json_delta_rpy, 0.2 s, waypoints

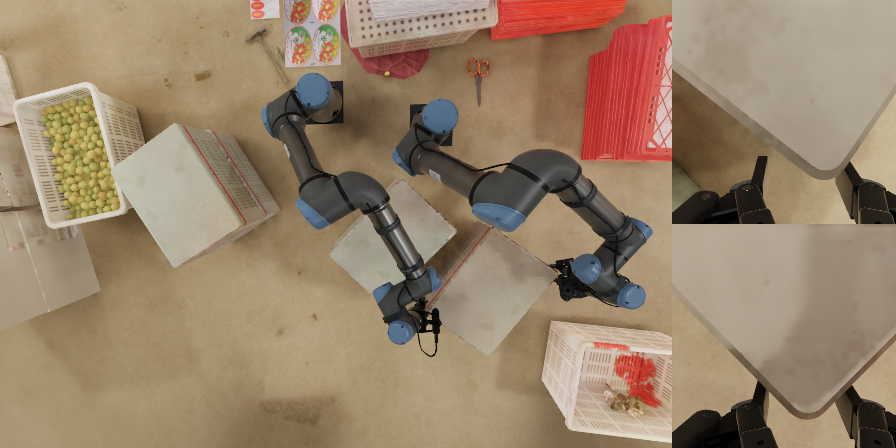R -437 -765 254, -9 22 -97, 92 40 1, 48. L -691 -357 238, 3 -39 -92, -96 -27 9, 48. Camera -242 -56 1617, -15 8 -99, 21 -97 -11

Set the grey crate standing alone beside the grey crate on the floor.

{"right": {"position": {"x": -24.7, "y": 0.7, "z": 0.0}, "rotation": {"roll": 0.5, "pitch": 0.0, "yaw": -2.5}, "grip": 0.15}, "left": {"position": {"x": 7.8, "y": 1.7, "z": 10.0}, "rotation": {"roll": -1.1, "pitch": 0.3, "yaw": -2.8}, "grip": 0.14}}
